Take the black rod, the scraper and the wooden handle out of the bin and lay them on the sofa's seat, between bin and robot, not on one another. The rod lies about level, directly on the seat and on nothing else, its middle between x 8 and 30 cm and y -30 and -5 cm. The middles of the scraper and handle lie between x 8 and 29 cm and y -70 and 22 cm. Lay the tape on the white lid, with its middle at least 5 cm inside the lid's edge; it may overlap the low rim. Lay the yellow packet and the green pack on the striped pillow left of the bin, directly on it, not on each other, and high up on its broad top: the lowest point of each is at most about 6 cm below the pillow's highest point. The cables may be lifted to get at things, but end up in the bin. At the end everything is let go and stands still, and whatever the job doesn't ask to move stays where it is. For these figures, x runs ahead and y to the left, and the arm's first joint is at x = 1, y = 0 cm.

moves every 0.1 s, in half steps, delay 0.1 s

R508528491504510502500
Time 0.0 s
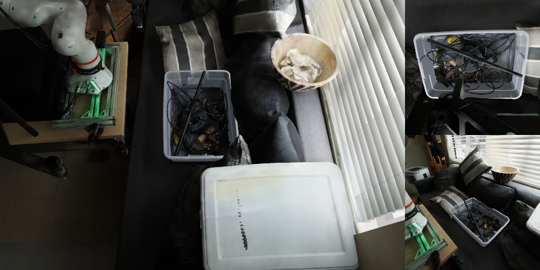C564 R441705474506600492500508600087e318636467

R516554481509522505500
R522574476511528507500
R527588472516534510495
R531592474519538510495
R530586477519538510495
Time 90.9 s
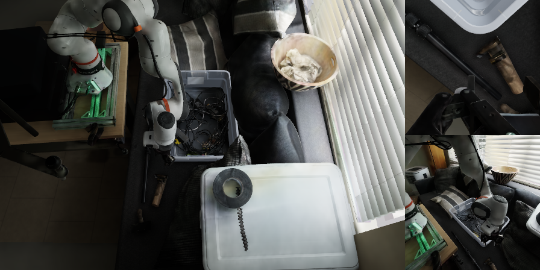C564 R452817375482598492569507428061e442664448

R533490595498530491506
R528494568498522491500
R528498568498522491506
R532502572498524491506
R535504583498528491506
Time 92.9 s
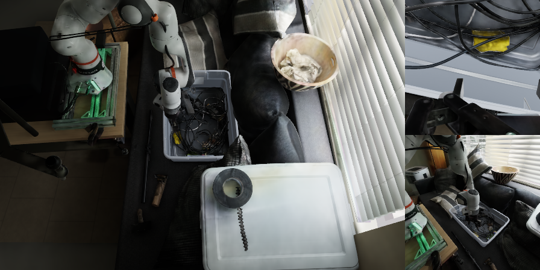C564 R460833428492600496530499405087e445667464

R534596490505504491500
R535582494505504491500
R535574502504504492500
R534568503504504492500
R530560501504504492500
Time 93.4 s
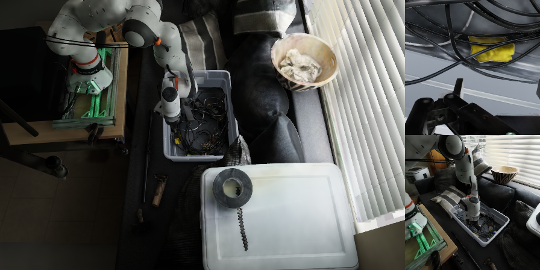C564 R460845426494600498531500405087e448678453

R530554501504504492500
R528550500504506492500
R527548498504506492500
R527546498502506493500
R527548501502506493500e499550464
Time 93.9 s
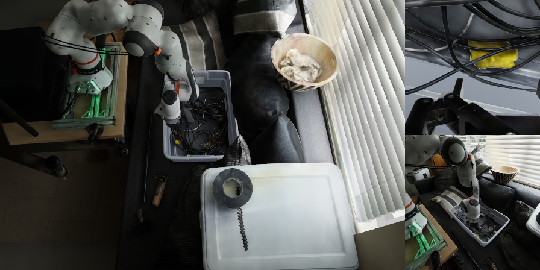C564 R461850426496600499531500405087e448684448

R525542502503506495500
R525536502503504495500
R525530502503504495500e499532480
R525526502503504495500
R525524502503504495500
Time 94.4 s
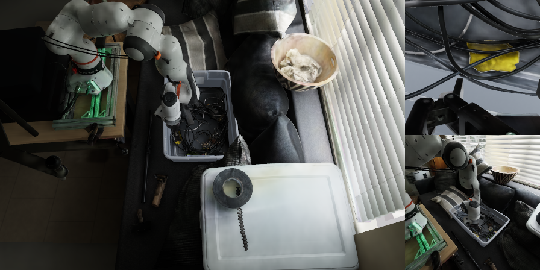C564 R461853426496600499531500405087e448687446

R525524502503504495500
R521522500502504496500
R516518497
R510510497
R504504499
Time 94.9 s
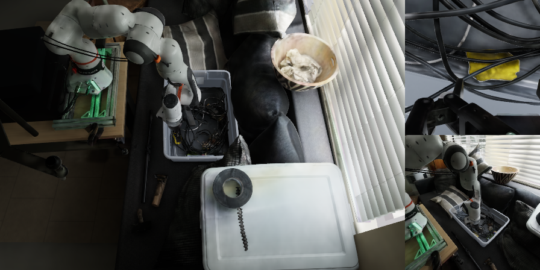C564 R464855426498600500529501404087e448689444

R501498502
R500494503
R500494503
R498494501
R498494501
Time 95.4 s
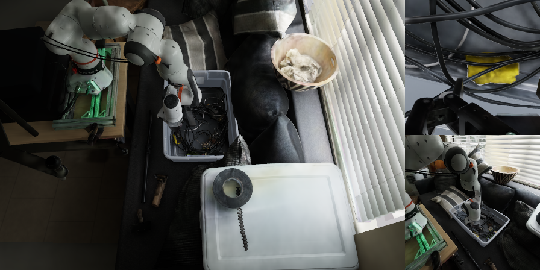C564 R464856426498600500529500404087e448691444

R498494501
R498494501
R498494501
R498494501
R498512501500498500500e497514487
R500528503500494500500e497530481
R500530503
R498542501
R500550497
R503544495
R503546495
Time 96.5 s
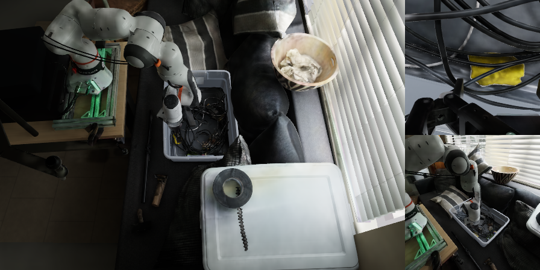C564 R463859427498600500530501405087e448693443

R505544493
R506542495
R506536495
R505536496
R505536496
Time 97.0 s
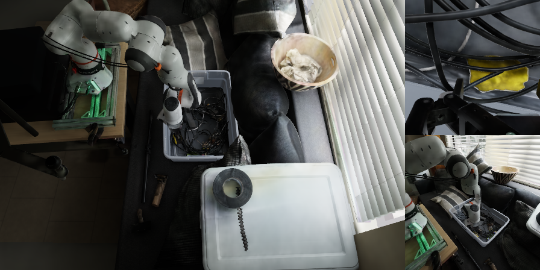C564 R463863427498600500530501405087e448697443

R505538496
R502540496
R502534496
R502530496
R503524495
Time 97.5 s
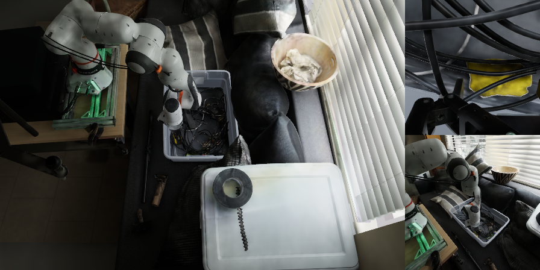C564 R463866427498600500530501405087e448700442

R503520495
R503518495
R502518496
R502518496
R500514497
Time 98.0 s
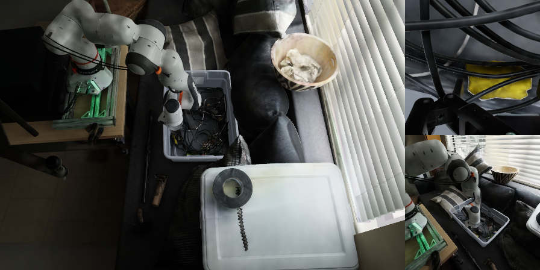C564 R464867427498600500532501405087e448701442

R502508499
hold
hold
R503496503
R500496503
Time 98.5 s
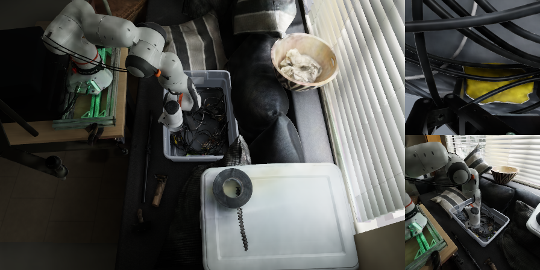C564 R464869427498600500532501405087e448703441

R498496501
R498496501
R498496501
R498496501
R498496501
R498496501
R498496501500500500474
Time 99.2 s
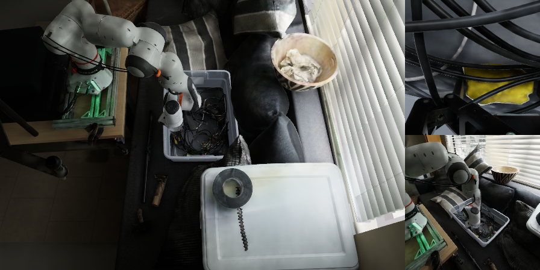C564 R464869427498600500531500405087e448703441

R498496501500500500474
R498496501500500500475
R496494501500500500485
R494496500500500500485
R494496500501500502486
